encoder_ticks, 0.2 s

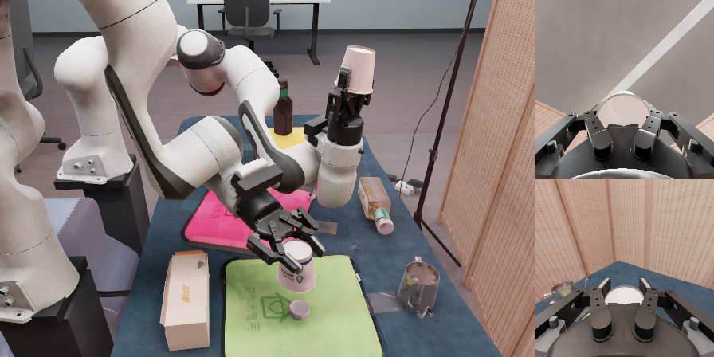R joints -4 13 11 -144 -115 115 114, 541 -355 176, 61 -74 -27, -78 -63 -3, 50. L joints 4 80 -48 -69 -120 60 141, 660 -93 428, 4 -4 100, -71 -71 0, 63. Camera 447 -876 659, 4 85 -52, 100 -5 0
2002,2195,2174,406,736,3355,3348,50,2090,2953,1502,1268,684,2732,3658,63

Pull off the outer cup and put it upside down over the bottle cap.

2003,2222,2171,416,702,3332,3389,51,2090,2953,1502,1268,684,2732,3658,63
